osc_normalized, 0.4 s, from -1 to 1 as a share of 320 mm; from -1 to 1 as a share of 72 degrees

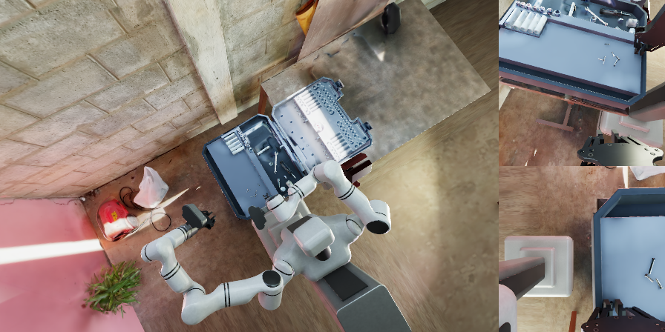R 228 65 56, 0 0 -100, 100 -2 0, 12. L 314 325 128, 1 -41 -91, -97 -24 10, 19. Camera 320 122 1086, 11 -6 -99, -51 -86 0

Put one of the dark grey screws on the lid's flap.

[-0.001, 0.000, -0.017, 0.000, 0.000, 0.000, 0.63, 0.000, 0.000, 0.000, 0.000, 0.000, 0.000, 0.38]
